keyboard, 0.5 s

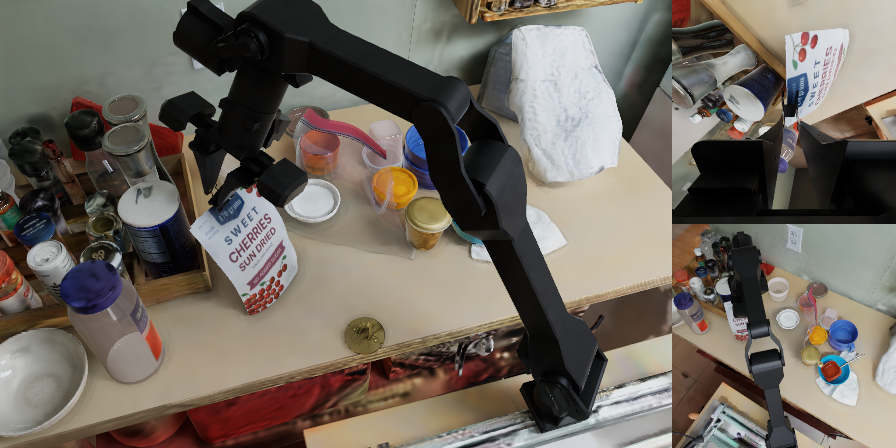R -151 509 474, -42 89 -16, 80 29 -52, 16. Camera 712, 0 77 64, 100 0 0

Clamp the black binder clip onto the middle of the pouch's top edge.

> w1 x3
